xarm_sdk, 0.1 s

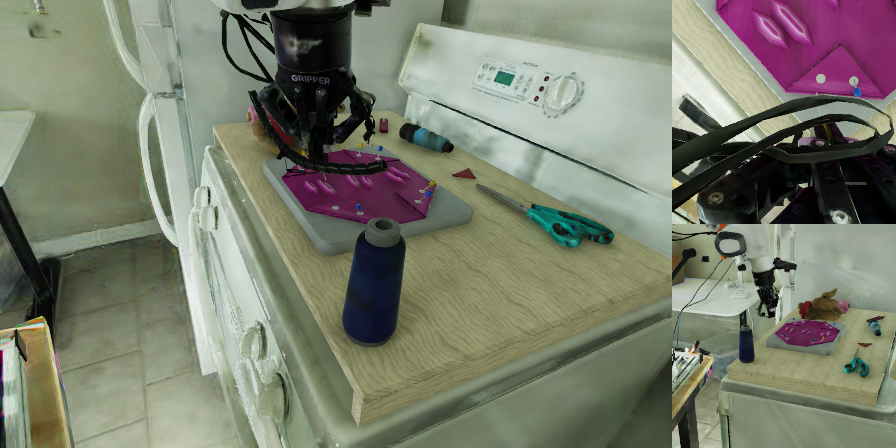R 464 -13 169, 15 11 -98, 60 -80 0, 6. Camera 217 -372 348, 52 67 -53, 81 -59 5
arm.set_servo_cartesian([464.5, -12.6, 168.9, 179.8, -10.6, 37.0])
arm.set_gripper_position(58)

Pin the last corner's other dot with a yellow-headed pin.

arm.set_servo_cartesian([459.4, -28.6, 145.4, 181.3, -14.2, 34.2])
arm.set_gripper_position(1)
